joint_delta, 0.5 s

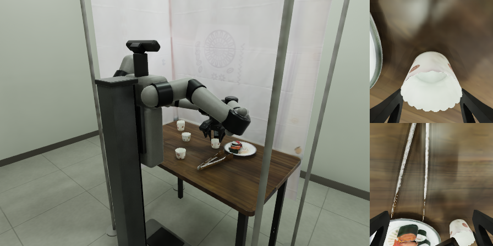R joints -3 72 -7 -141 -25 -51 -91, 306 -172 138, 0 4 -100, 0 100 4, 89. L joints -44 2 -65 -75 -53 7 -82, 468 -90 49, 11 8 -99, -58 81 0, 60. Camera -627 -767 625, 72 61 -34, 65 -76 0

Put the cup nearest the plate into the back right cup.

L460601518398550483478497
